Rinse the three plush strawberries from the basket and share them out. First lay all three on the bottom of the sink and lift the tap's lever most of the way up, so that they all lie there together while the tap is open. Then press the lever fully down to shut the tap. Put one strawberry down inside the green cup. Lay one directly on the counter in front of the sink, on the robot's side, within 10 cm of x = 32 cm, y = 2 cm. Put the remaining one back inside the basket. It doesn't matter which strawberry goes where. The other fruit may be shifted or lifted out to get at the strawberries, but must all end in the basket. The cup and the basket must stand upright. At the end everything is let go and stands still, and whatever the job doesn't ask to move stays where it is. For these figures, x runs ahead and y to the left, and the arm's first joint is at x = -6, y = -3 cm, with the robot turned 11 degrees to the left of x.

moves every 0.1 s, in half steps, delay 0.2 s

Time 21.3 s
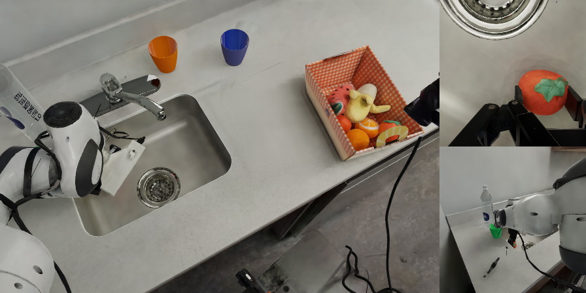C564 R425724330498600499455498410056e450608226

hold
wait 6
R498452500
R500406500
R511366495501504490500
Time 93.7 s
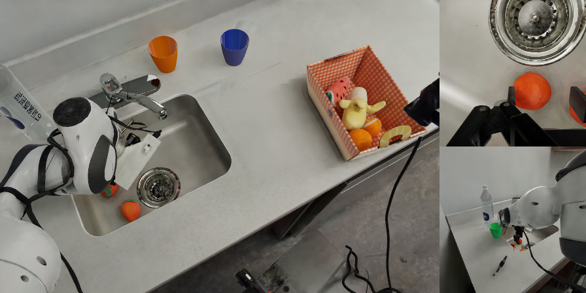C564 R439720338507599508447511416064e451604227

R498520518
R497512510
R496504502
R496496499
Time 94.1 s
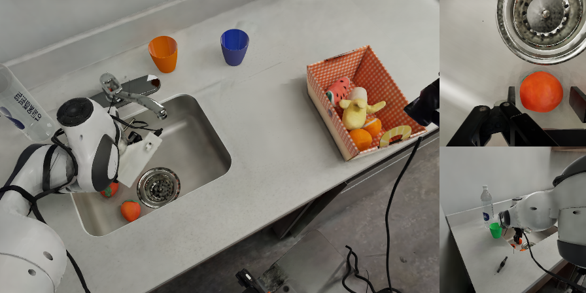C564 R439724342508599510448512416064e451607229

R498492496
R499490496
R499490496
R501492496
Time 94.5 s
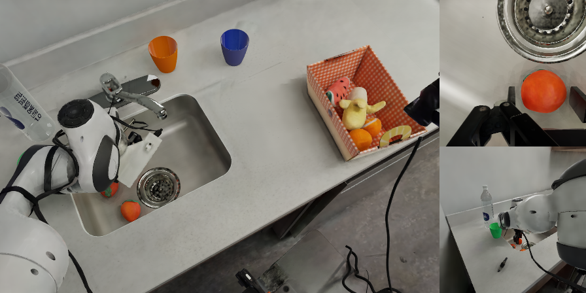C564 R439725342507599510448513416064e451609229

R501492494
R501494492
R501494492
R501496492
R501496492
R501496492
R503496492
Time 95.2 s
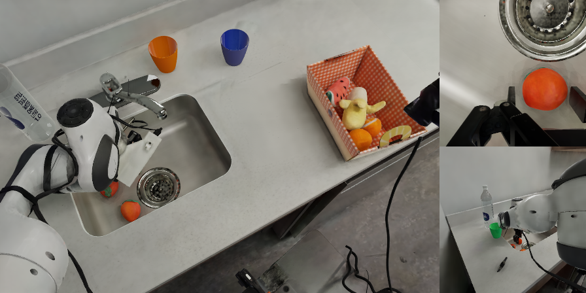C564 R439724343507599511448513416064e451609229

R503496494
R501498496
hold
hold
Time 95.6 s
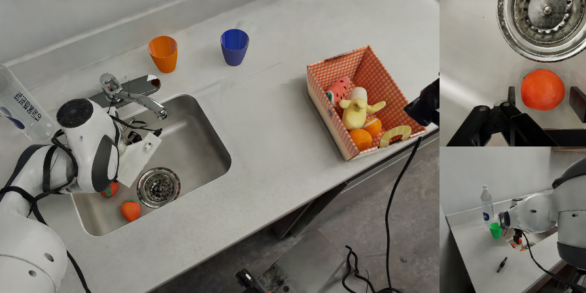C564 R439724342507599511447513416064e451608229

hold
hold
R500502500498500500460
R500502500498500500460
R500502502500500500460
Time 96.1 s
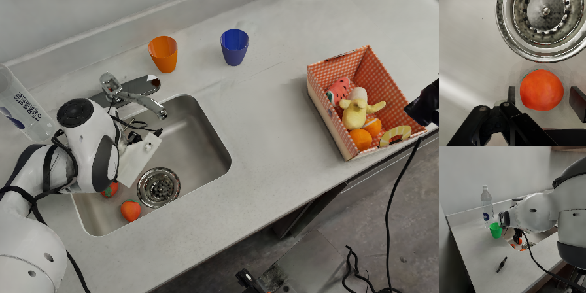C564 R439723342507599510447512416063e451608229

R500500502500500500460
R500500502500500500463
R500500502500500500463
R500500502500500500463
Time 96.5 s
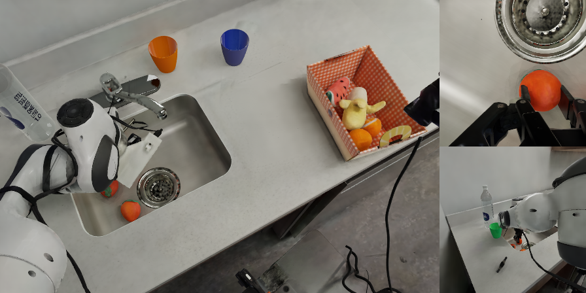C564 R439724341507599510447512416037e451608229

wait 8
R498470500
R496442497
R493402491
R491374479
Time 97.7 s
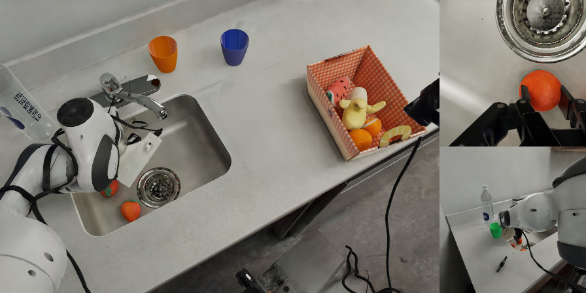C564 R439722342507599510447512416037e451607228

R484356468498496498490
R477350459496494499490
R470354455496488499490
R466358454494482499490
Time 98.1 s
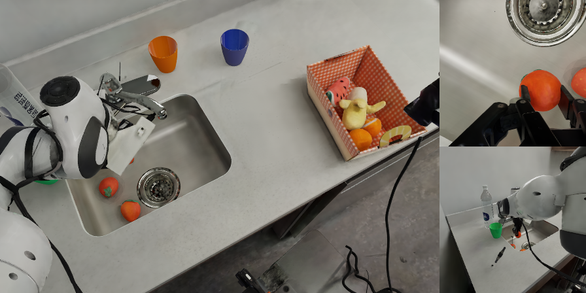C564 R436705343506599510448512415037e451598226

R460362457494476499490
R454364457494474499490
R446368458494474499490
R436370458494474501490
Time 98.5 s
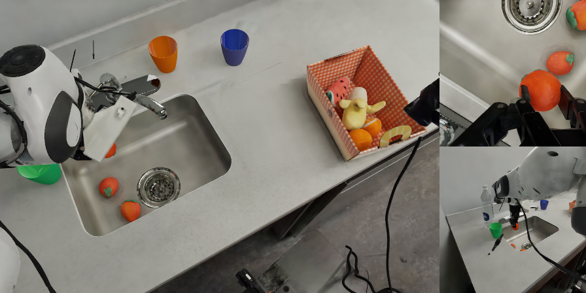C564 R431686339504600508455509411037e453588221

R420376458494472501490
R408382459496472499490e513468488
R404406462496474499490e505484495
R405432466498476496490
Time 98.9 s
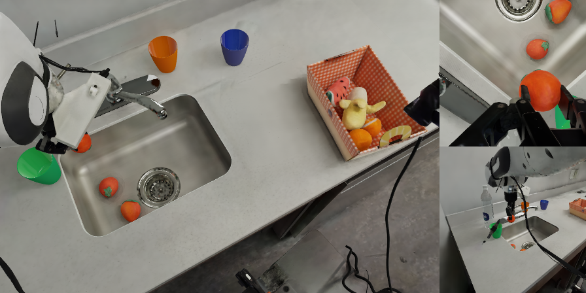C564 R423667333501600504466504406037e456578217

R416456470499480494490
R435474480501484492490
R448498487503488494490
R457516491503490494490
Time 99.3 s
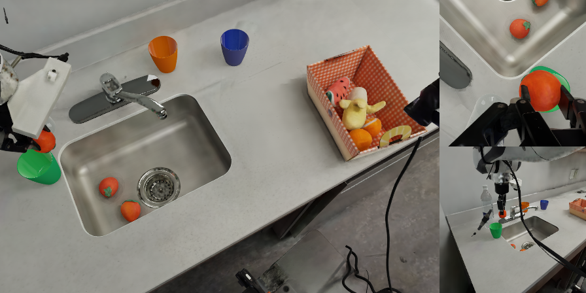C564 R410655327498600500478500402037e458574217

R463528495501492494490
R466530498501492494490
R468528504503492494490
R470526506505492493490
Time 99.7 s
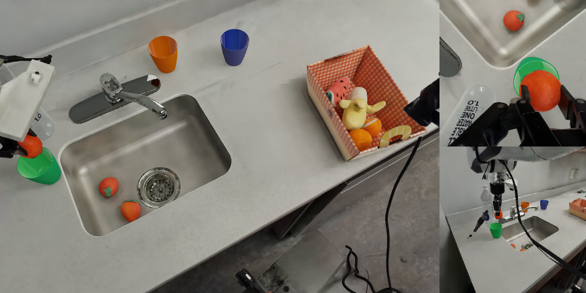C564 R403655324498600499483498401037e457575217

R470524506505492493490
R470526506505494493490
R471528508507494493490
R475526509507494493490
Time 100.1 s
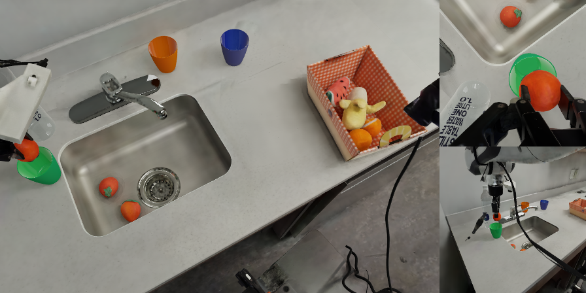C564 R401656323497600497486497401037e457575218

R479524511507496493490
R481520512507496493490
R483518512507498493490
R483516512507498493490
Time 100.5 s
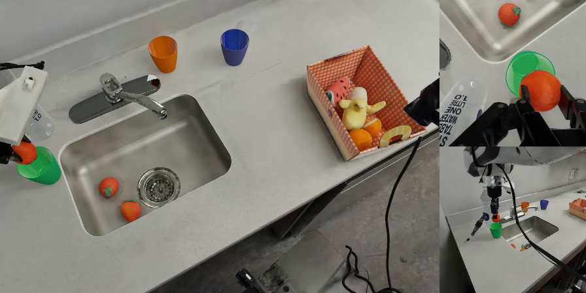C564 R400658322498600497488496401036e457576219

R483516512507498493490
R485516510507498493490
R491514507505500495490
R495508507
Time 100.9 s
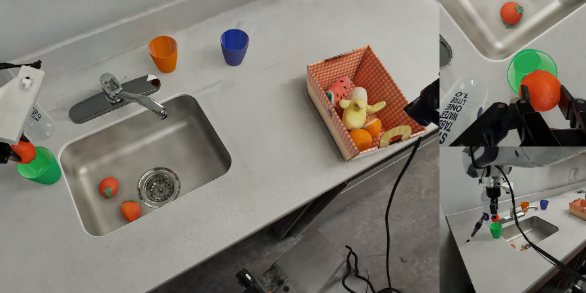C564 R399659323499600498489498401036e456577219

R499500504
R499492504
R500490500
R500490498
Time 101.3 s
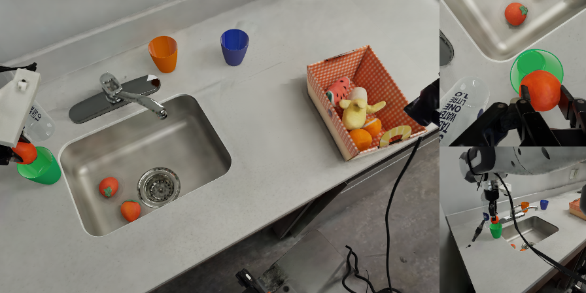C564 R398661324502600500490500400036e455580220

R499494496
R497496494
R497498492
R497498492
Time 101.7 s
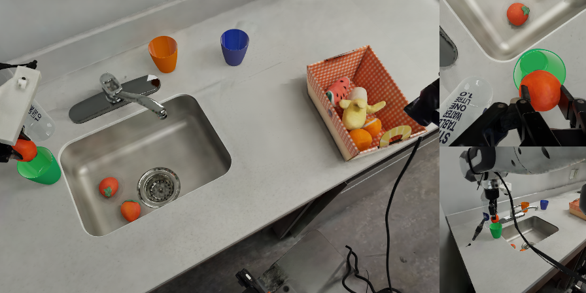C564 R398660325501600501489501401036e455580220

R497498492
R499498492
R499498492
R499498494
R501498494
R501500496
R503502496
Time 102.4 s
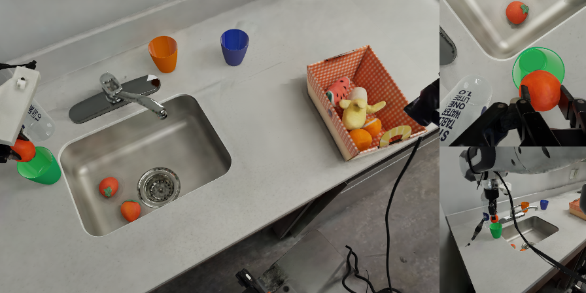C564 R397660324501600500489500401036e455580220

R503502496
R503504496
R504502498
hold
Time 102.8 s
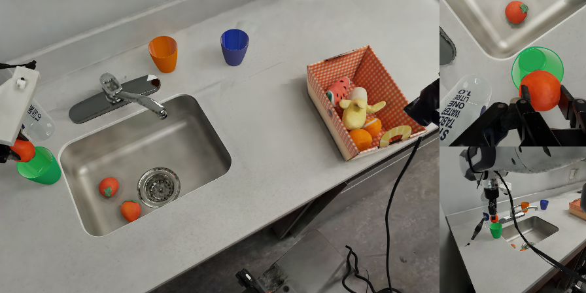C564 R397660324500600500489500401036e455580220

hold
hold
hold
hold
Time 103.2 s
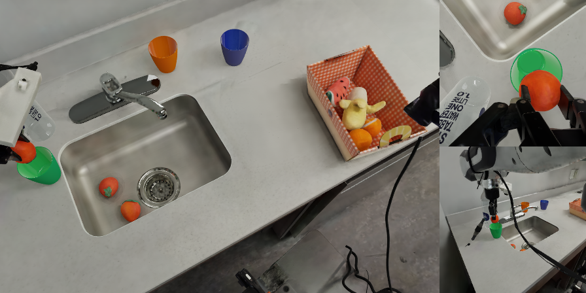C564 R398660324500600500488500401036e455580219

hold
R500528500
R502548500
R504562499
R504550503
R505546507
R505540511
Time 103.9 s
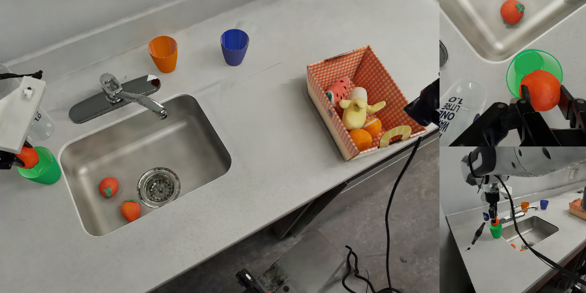C564 R398665322500600499488499401036e455580219

R506540513
R506540515504496498490
R506538517503496496490
R506536517505496495490
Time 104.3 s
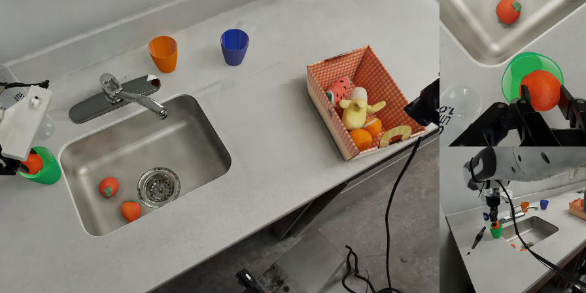C564 R398670321499600498487498401036e455581219

R507534519505496495490
R507534519506496497490
R507532519504496498490
R507526519503496496490
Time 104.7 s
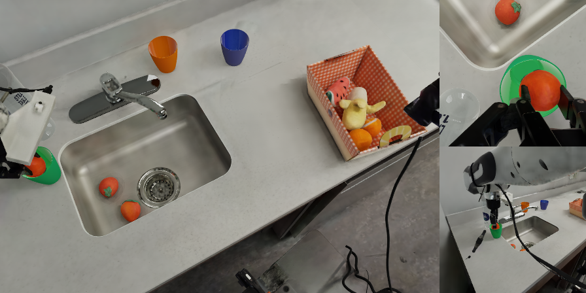C564 R398673321499600498487498401036e454582219

R505520520503496496490
R505516520503494496490
R503514520504494498490
R503514520504496498490
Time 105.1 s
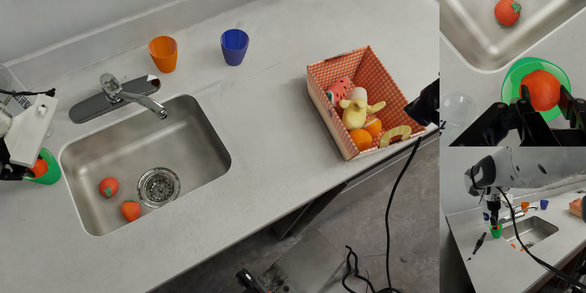C564 R398675321499600498486498401036e454583219

R503514520504496498490
R505512520503496496490
R504508518503496496490
R500502514
R495498509
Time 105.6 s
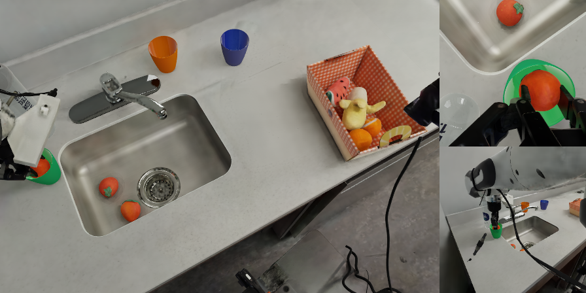C564 R399677322500600498488498401036e454584219

R494496503
R498496498
R501496496
R503496494
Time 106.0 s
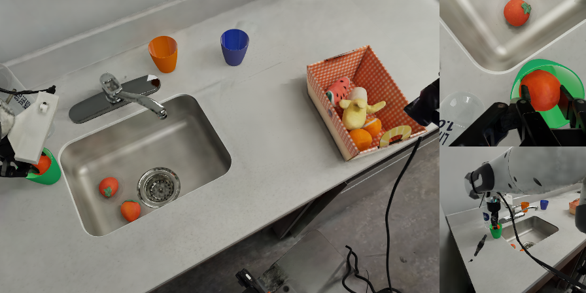C564 R398677324501600501489501401036e453586219

R503498494
R501498496
R499500496
hold
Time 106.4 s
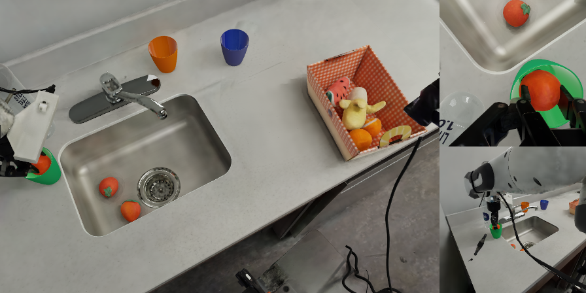C564 R399677324501600500489500401036e453586220

hold
R500498498500502502514
R500498498500502502507
R500498498500502502507
hold
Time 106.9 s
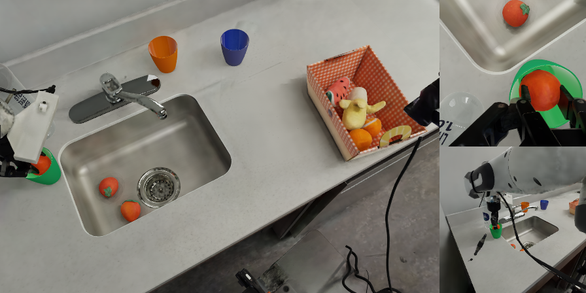C564 R399677324501600500489500401039e453586220

hold
hold
hold
hold
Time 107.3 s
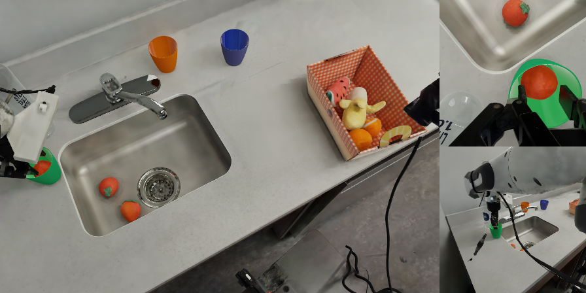C564 R399677324501600500489500401043e453586220

hold
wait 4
R499500496
R499500494
R499502496
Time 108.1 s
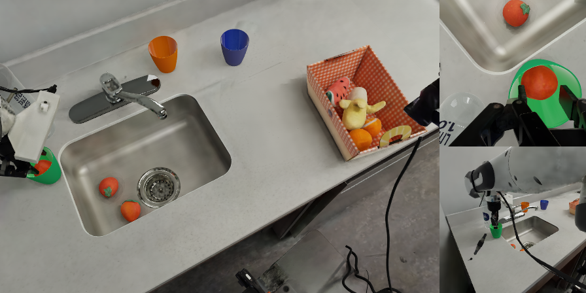C564 R399677324500600500488500401043e453586220

R498502496
hold
hold
hold
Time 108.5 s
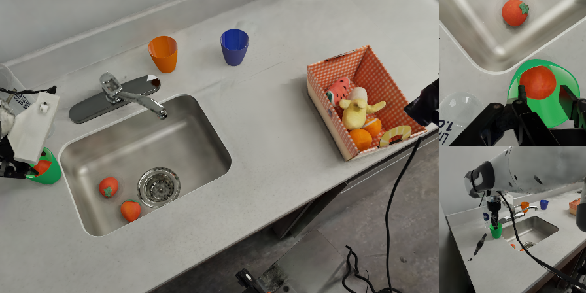C564 R399676323500600500488500401043e453586219

hold
R504456499
R506412501
R536404497
R567414489
R589440483497498494500
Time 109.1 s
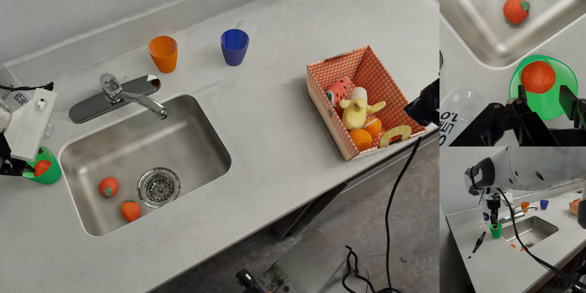C564 R398674324499600501488500401043e453585219

R600484479497496494500
R604514479497494492500
R605534483499494492500
R575526490501492494500
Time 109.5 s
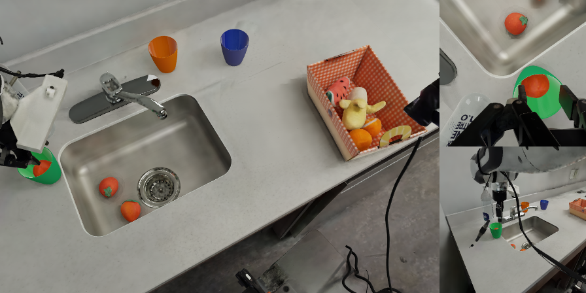C564 R408664323498600500486499401043e456577215

R566530494501492496500
R558534493502492500500
R562546494502492500500
R544534496502494502500e496510482
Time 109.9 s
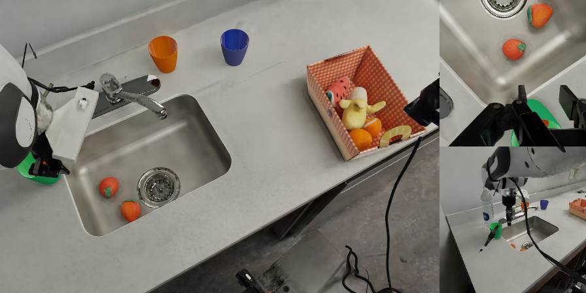C564 R420670321501600499486499401043e457576211

R540542495502494502500
R538550497504494501500
R544564500504492501500
R535550506506492499500
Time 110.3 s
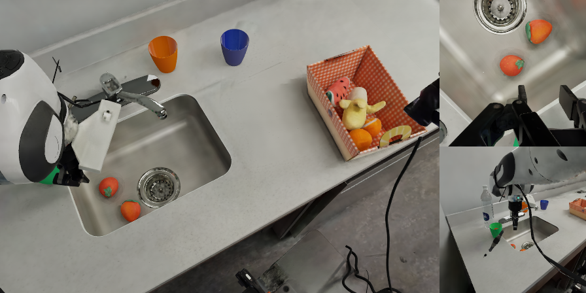C564 R428678319500600498485498401043e456576209

R533556506497496494500
R531560508491500489500
R530570510484502488500
R526560517486502488500
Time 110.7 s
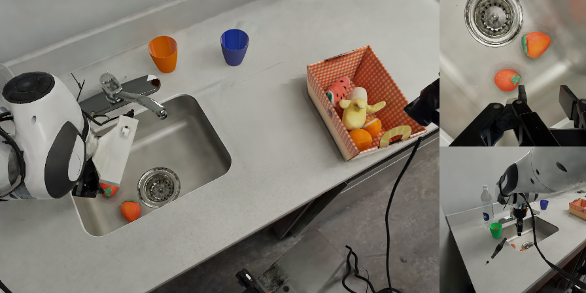C564 R434687315500600496485496401043e456577209

R519556520486502488500
R509548523489502489500
R503544520489502489500
R501542520491502489500
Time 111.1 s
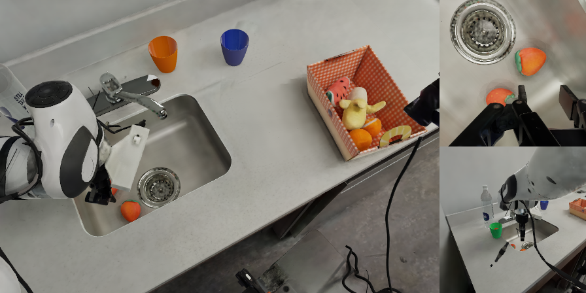C564 R438696313504599488483489402043e455581213

R501536520493502489500
R501530522493502491500
R503526522493500491500
R503524522493500491500
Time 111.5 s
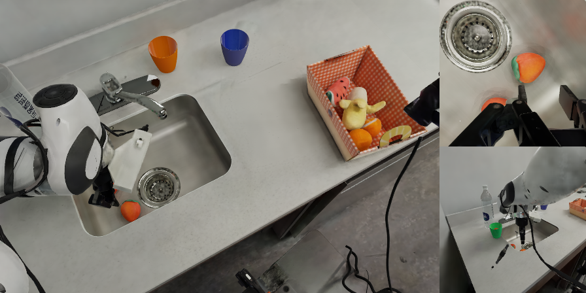C564 R439701312506598484481485403043e453584216

R503524522495500491500
R505526522495500491500
R505520522495500493500
R503514522497500492500
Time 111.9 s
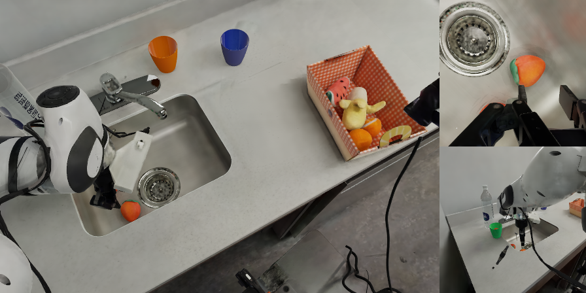C564 R439704312507598481480483404043e453586218

R503510524497500492500
R501506524497500494500
R501506524497498494500
R501506524499498494500
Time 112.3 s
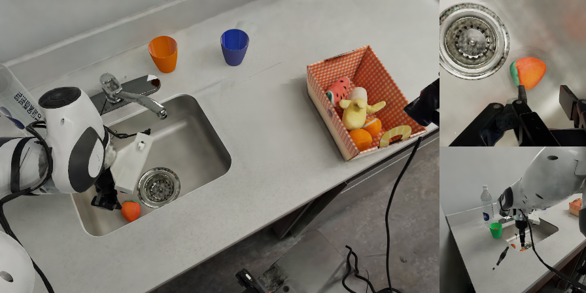C564 R439705312507598480479482404043e453587219

R501506522499498494500
R500504518501498494500
R499500510
R499496504
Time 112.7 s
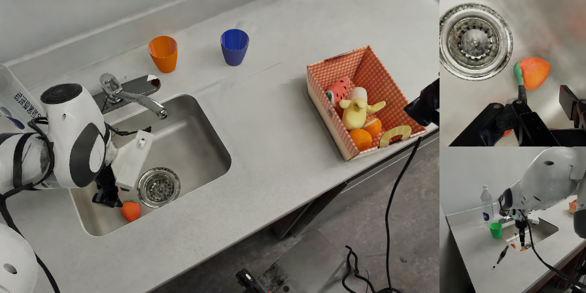C564 R440706313508597479479481404043e453589221

R500494498
R501492496
R503492494
R501494494
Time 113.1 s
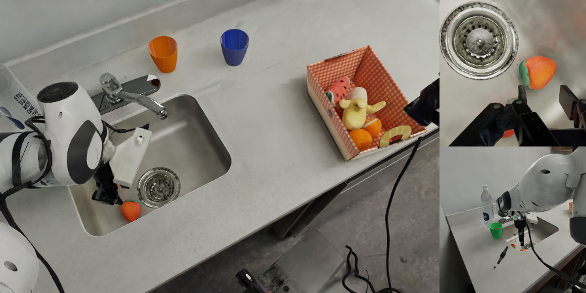C564 R439707315510597479479482404043e452591222

R501496492
R501498492
R503498494
R503498496
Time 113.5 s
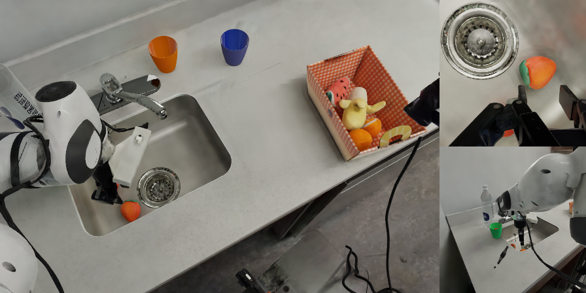C564 R439706315511597480479482404043e452591221

R503498496
R503498496
R500498498
R498496498
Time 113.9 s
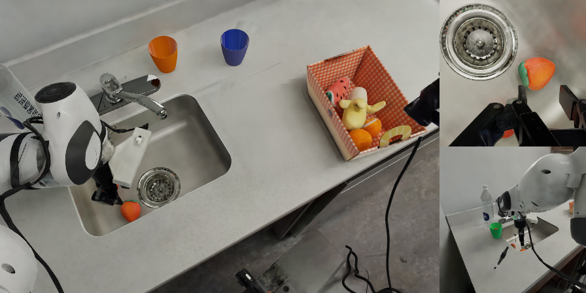C564 R440706315511597480479482404043e452591221

R496496499
R496496499
R496498499
hold
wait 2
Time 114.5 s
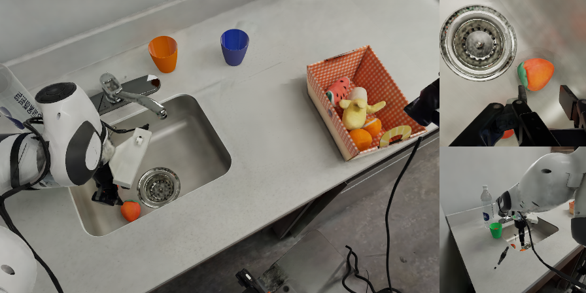C564 R440706315511597479479482404043e452591221

hold
hold
R501532494500498500533
R502556488500498500533
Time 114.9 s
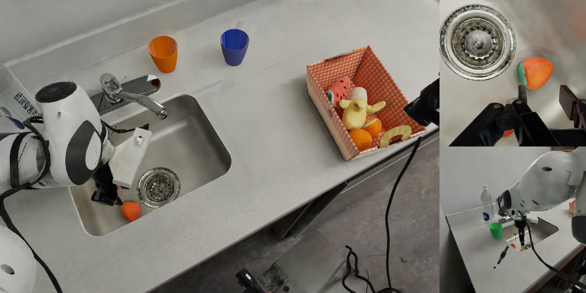C564 R440706314510597479479482404043e452591221

R504574483500500500531
R505564489500500502519
R504560498500500502507
R505556507
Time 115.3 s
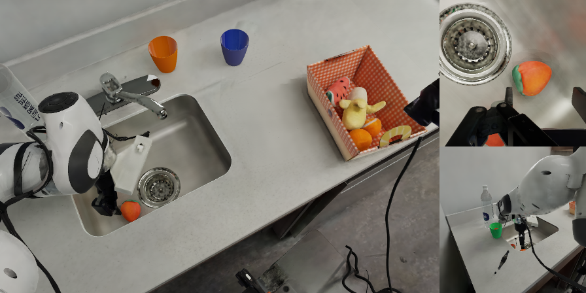C564 R440711311511597479479481404072e452591220

R505554511
R506554513
R506552515
R506548517
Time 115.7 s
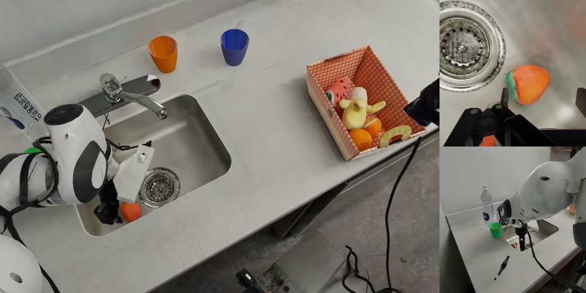C564 R440716309511597478479481404076e451593220

R504546518
R504544518
R502544518
R503540520
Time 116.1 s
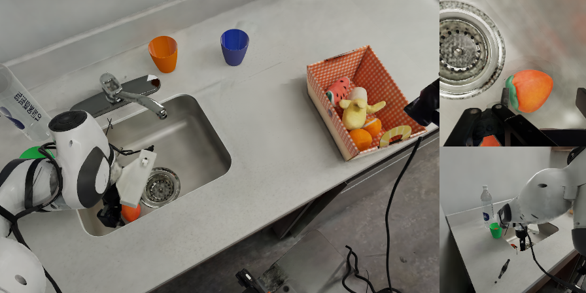C564 R441720308511597478478481404076e451595220

R503536520
R501530522
R499528522
R499526522
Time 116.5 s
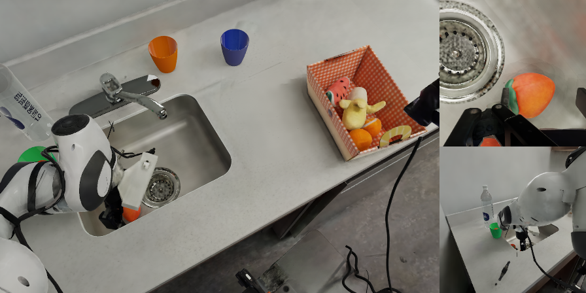C564 R441722307511597478478481404076e451596220

R499526522
R501524522
R500520516
R499512510
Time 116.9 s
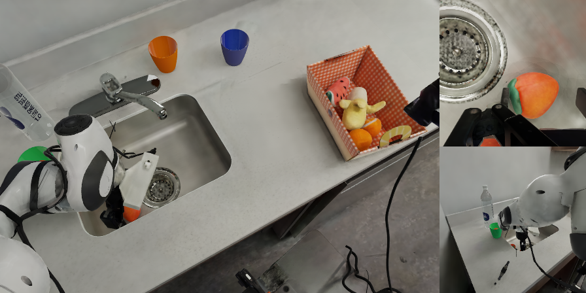C564 R441723308510597479479481404076e451597221

R496504502
R496496497
R497492494
R499490492
